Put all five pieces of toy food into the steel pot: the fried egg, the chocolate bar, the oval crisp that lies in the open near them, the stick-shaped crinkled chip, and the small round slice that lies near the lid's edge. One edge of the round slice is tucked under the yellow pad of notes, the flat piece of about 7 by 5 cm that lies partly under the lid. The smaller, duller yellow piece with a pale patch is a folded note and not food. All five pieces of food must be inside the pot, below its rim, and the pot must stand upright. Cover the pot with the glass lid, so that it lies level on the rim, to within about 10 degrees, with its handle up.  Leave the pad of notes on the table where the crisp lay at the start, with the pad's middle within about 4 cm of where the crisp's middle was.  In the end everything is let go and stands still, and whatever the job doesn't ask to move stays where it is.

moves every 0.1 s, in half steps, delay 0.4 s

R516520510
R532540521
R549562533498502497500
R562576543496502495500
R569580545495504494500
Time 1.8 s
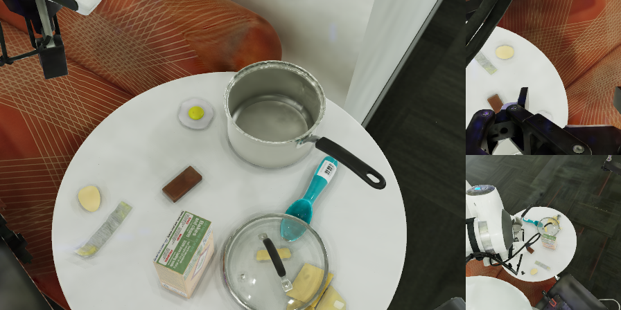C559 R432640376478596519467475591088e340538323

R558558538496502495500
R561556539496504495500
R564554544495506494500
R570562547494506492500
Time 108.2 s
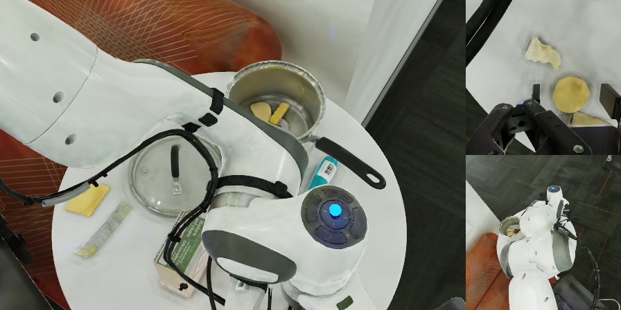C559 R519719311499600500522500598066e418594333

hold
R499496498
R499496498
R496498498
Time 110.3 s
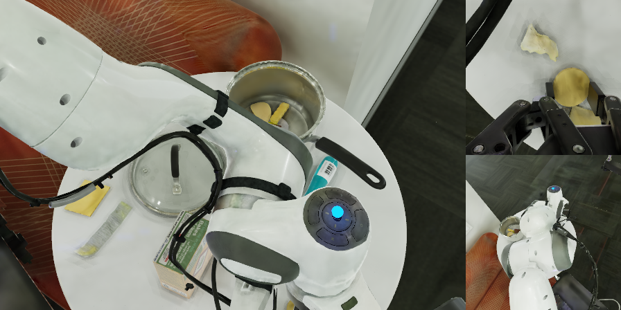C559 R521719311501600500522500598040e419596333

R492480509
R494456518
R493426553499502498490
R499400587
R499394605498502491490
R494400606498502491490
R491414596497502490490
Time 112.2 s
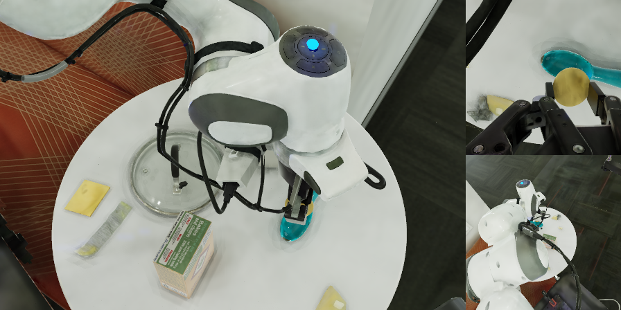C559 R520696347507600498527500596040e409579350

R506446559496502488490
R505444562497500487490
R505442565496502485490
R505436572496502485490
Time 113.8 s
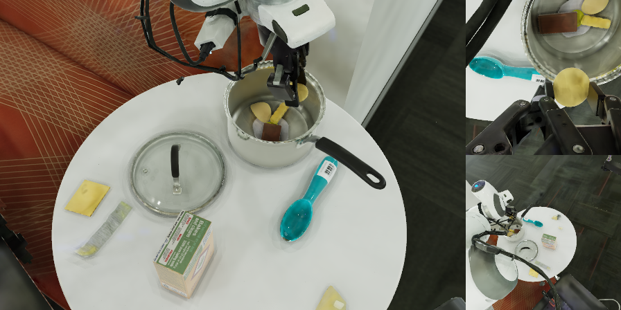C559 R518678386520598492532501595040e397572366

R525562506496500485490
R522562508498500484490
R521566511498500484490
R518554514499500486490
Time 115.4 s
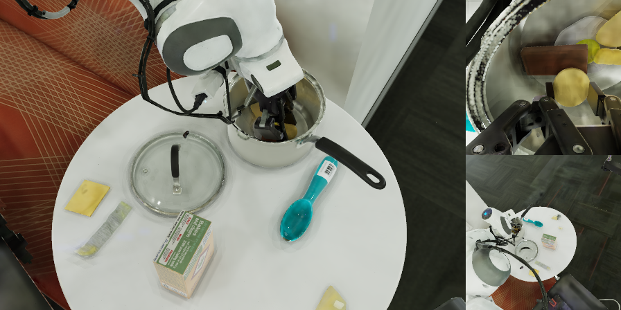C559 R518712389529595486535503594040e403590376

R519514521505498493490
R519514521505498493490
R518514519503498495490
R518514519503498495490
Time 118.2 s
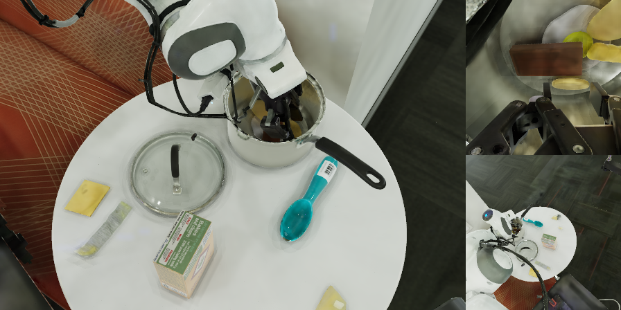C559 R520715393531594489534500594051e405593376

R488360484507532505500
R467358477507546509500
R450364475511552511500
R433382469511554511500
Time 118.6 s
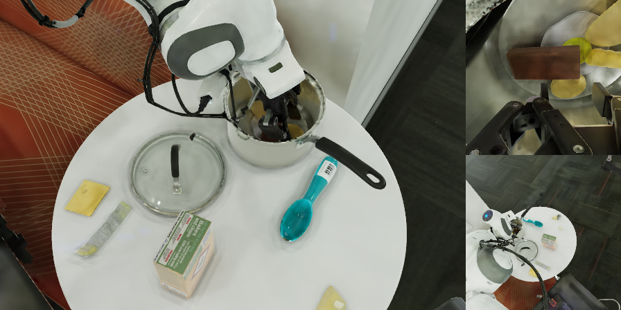C559 R521714393532594489535499594051e404592376

R419398464511556511500
R407418459511556514500
R397430456513556513500
R392446453513556513500
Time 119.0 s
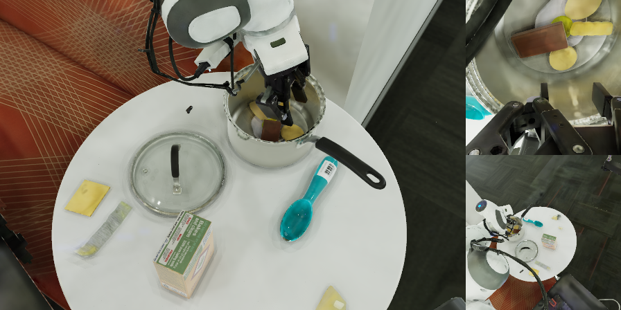C559 R520698392527596489552496585051e400584375

R388456451513558513500
R383468452513558513500
R385474453514558512500
R384480456515556513500
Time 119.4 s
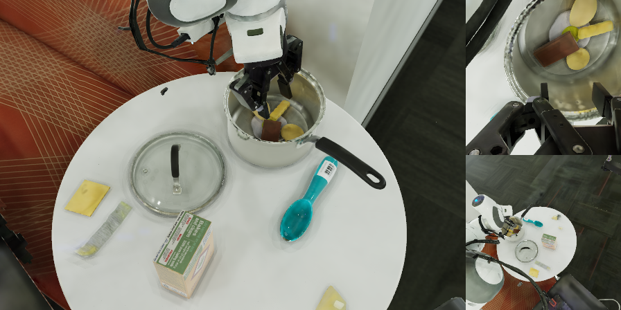C559 R509690388517598489575494566051e394574374

R386482458515556513500
R387484456515556513500
R395484460514554512500
R415480470512542509500
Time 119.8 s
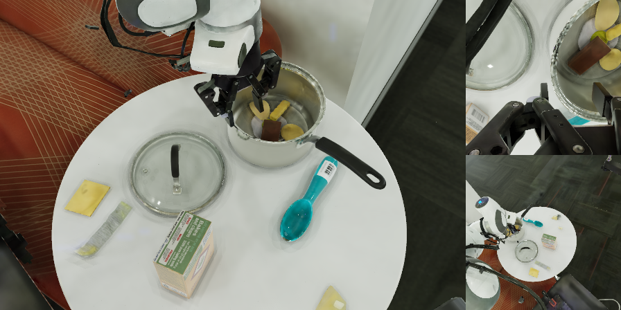C559 R497690383510599491589495545051e389567372

R427484475509530505500
R440488481507520502500
R448490482506516501500
R456492483506514498500
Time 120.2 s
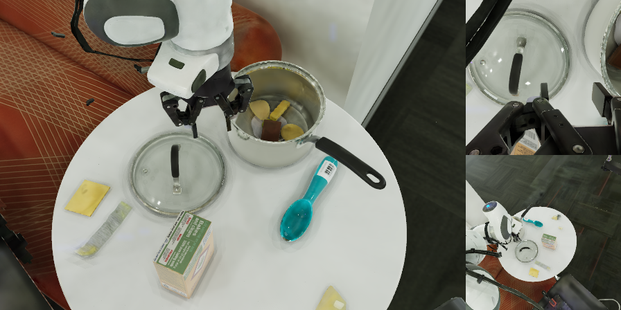C559 R482693377501600496598499519051e384561369

R465490484505512496500
R472486487505510496500
R473484488503508498500
R475482491503508498500
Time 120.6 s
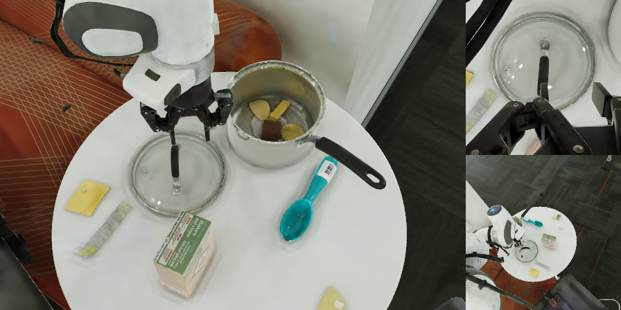C559 R476694375499600497599502512051e382559368

R475482491503508498500
R478482492505508496500
R484480492505508496500
R488478494505506496500
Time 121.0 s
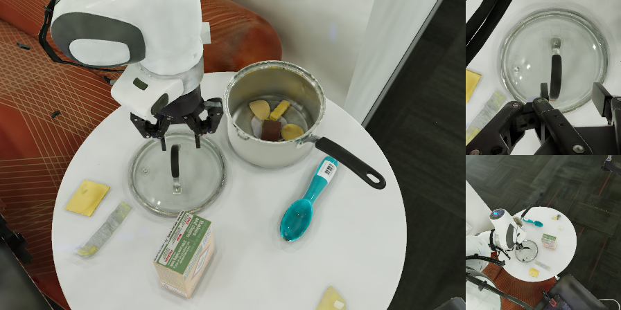C559 R472697374498600498600502509051e381558367

R492476496503504498500
R493476498
R493476498
R493476498
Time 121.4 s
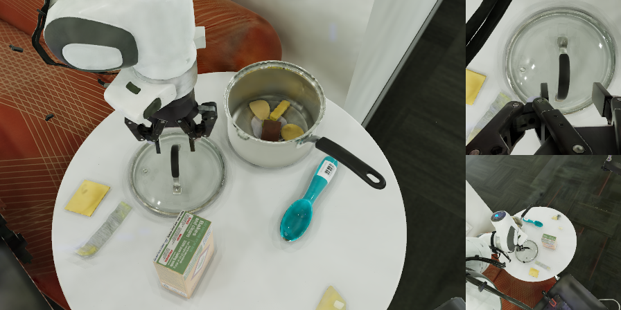C559 R470697373498600498600502507051e381558367

R495476497
R495482497
R498490497
R498498497
hold
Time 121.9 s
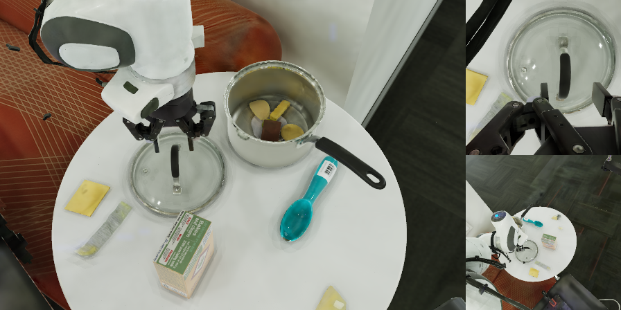C559 R470696373499600499600501507051e380557366

R503504498
R503504498
R506504498
R505504496
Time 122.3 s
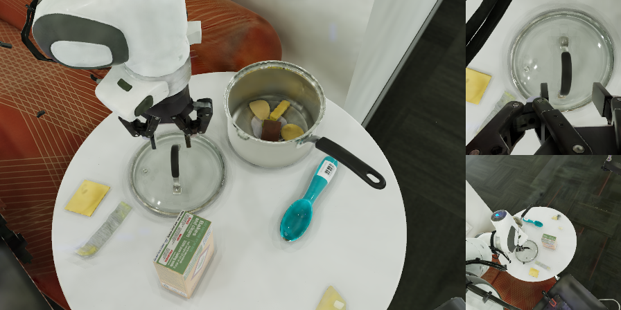C559 R469694373499600501600501505051e378555365

R505504496
R504504499
R504504499
R504504499
R504502499
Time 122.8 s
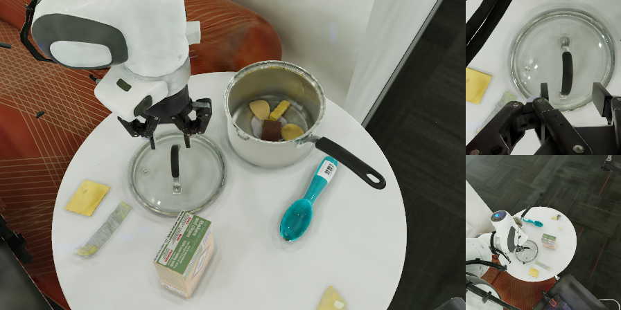C559 R469694373499600500600501506051e378555365

R504502499
R506500501
R504500502
R504498502
hold
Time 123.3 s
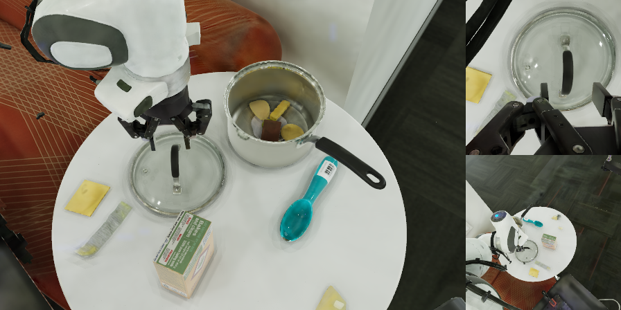C559 R469694372499600500600501506051e378555365

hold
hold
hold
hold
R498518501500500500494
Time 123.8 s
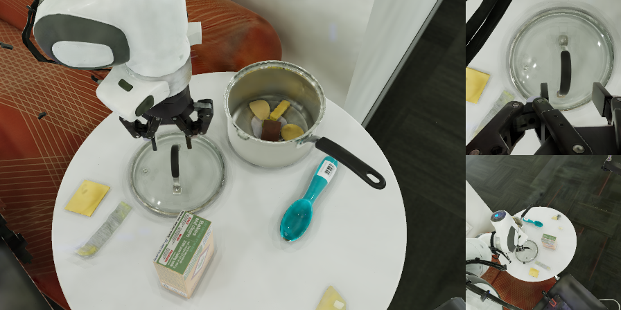C559 R470694373500600499600500506051e379555365

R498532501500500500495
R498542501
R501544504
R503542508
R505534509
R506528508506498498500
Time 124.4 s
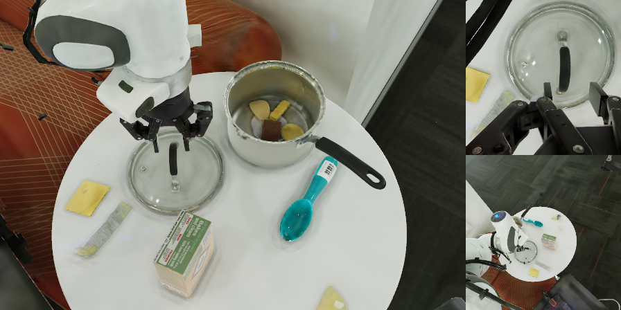C559 R469697372499600498600501506045e380556366

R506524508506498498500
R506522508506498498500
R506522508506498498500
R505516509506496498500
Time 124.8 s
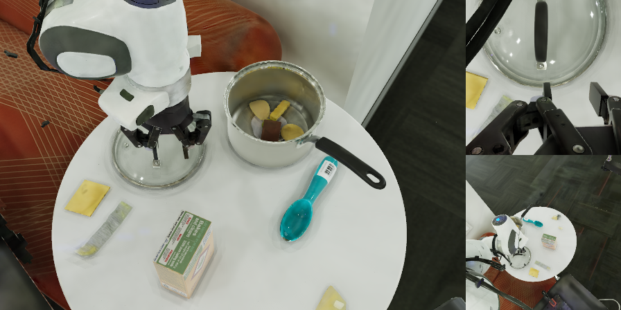C559 R469702372499600497600501505045e382559369

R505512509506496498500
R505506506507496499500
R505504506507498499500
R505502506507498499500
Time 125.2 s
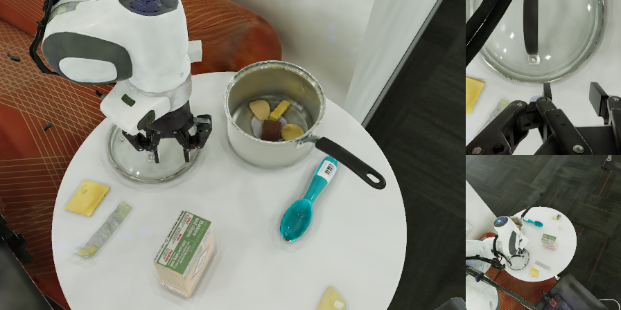C559 R469704372499600497600501505045e383560369

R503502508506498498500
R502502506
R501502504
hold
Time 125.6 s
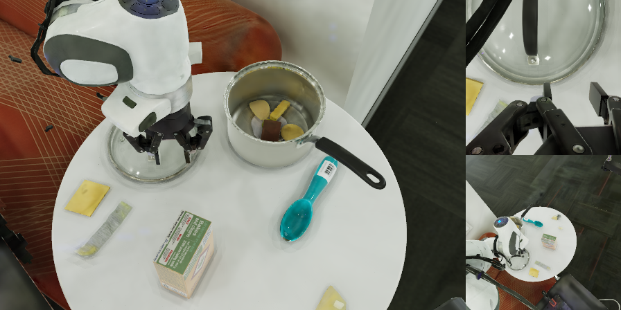C559 R469705372499600498600501506045e384561370

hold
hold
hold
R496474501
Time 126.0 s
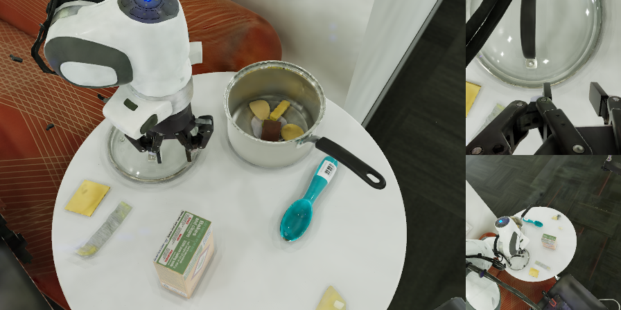C559 R469705373500600500600500506045e384561369

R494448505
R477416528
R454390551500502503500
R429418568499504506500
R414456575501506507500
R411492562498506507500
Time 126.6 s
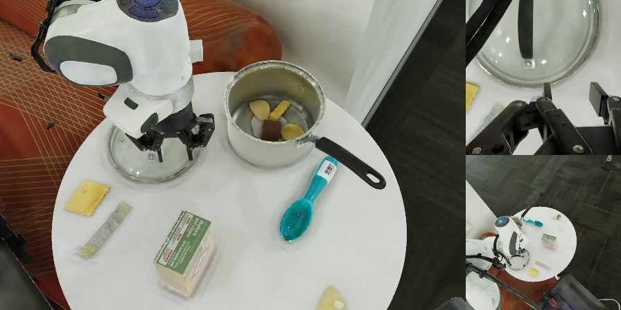C559 R471704373501600500600499507045e383560369

R430524534495504507500
R453536511495504504500
R473540498497504502500
R485540494498506501500
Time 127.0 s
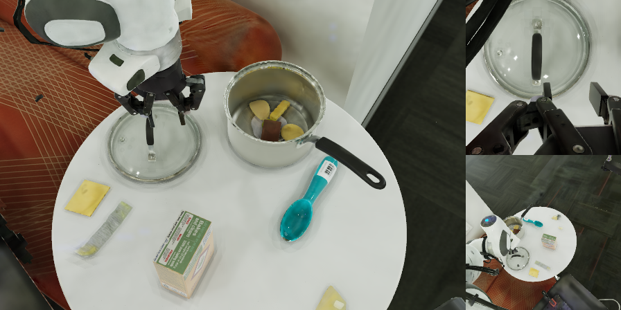C559 R466693385502600501600498507045e375555368

R491536495
R495530497
R496526498
R497522500
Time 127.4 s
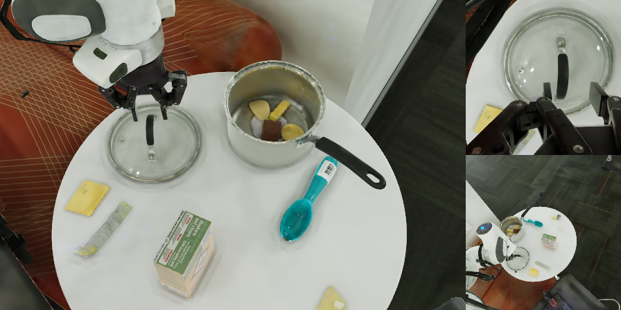C559 R459698389500600501600500506045e374555370

R497522500
R498522501
R500516500
R502510499
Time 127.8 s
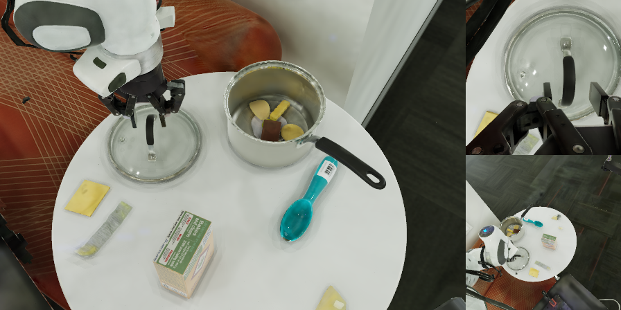C559 R458703389500600500600500505045e376557371

R503504500
hold
hold
hold
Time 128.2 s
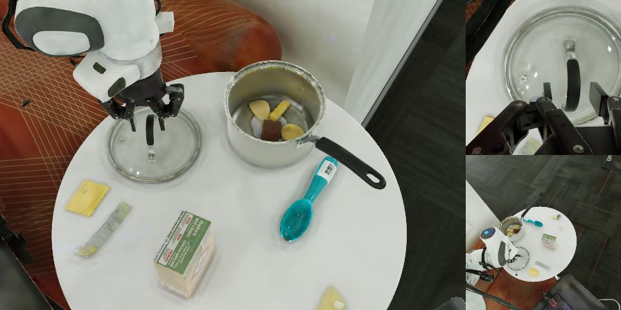C559 R457705389500600500600500505045e376558372

hold
hold
hold
hold
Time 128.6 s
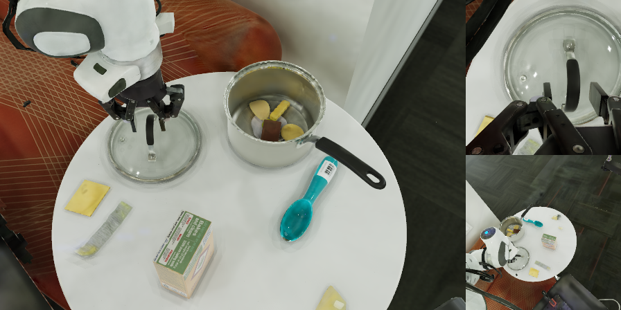C559 R458705389500600500600500505045e377558373

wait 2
R498500501498500501460
R497500500498500501460
R497500500498500501460
R497500500498500501467
R497498500498500501477
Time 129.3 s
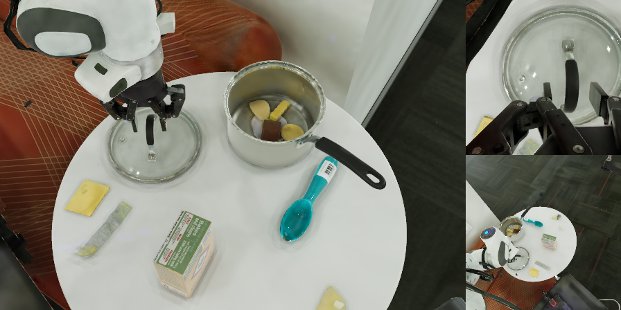C559 R458705389500600500600500505042e377559373

R497498500498500501486
R497498500498500501486
R497498500498500501486
hold
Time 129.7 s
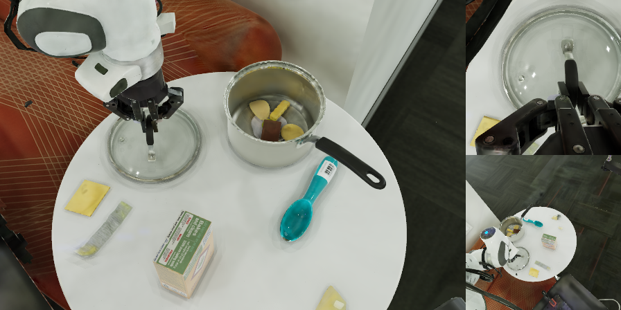C559 R458706389500600500600500505015e377559373

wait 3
R500474497
R502448496
R504406499
R505368506
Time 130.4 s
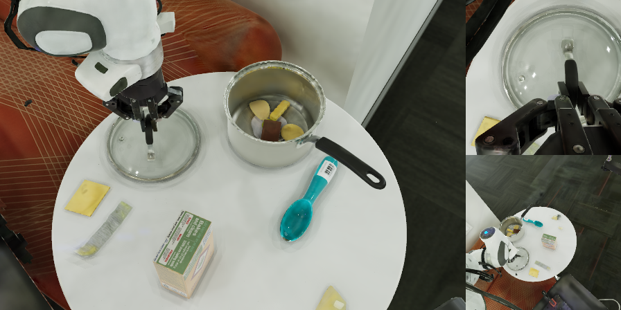C559 R458706389500600500600500505015e377559373

R513340510509502498490
R518330514510502500490
R542340515510502500490
R564356516510502500490
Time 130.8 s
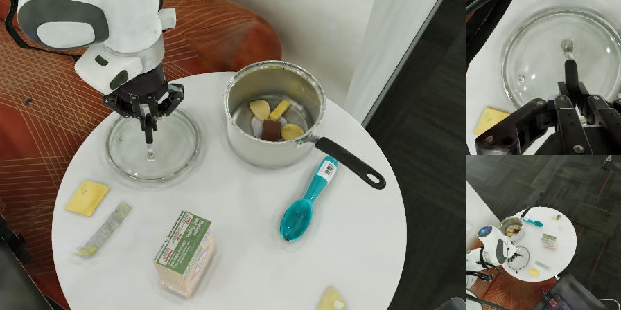C559 R459699387499600495600501505015e373556371

R583396519507500499490
R593432519
R598460518
R606488519
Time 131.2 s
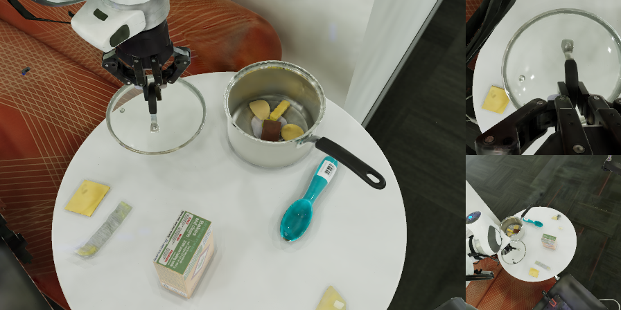C559 R463679388499600497600501505015e368549364

R611506525
R615516527504496499490
R616522528506496501490
R617526530506496501490
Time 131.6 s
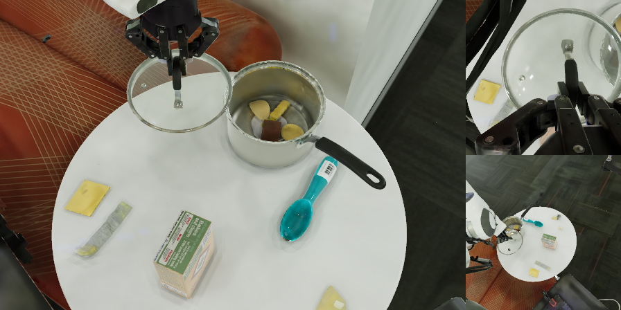C559 R475667389500600498600500503015e371550363

R612524529507496499490
R589518527507496499490
R580514524507494499490
R570508524508494501490
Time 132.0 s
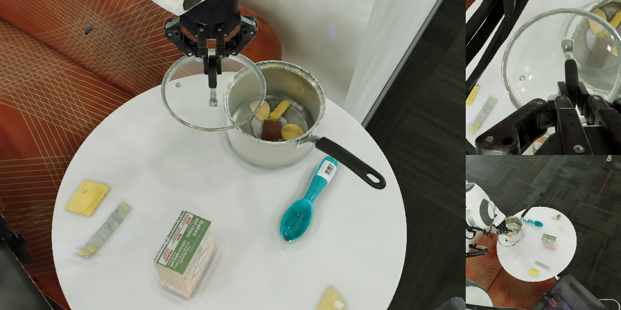C559 R488669391500600497600500503015e379558369

R565504525510496500490
R561502523512496499490
R554500521512496499490
R546500520510496500490
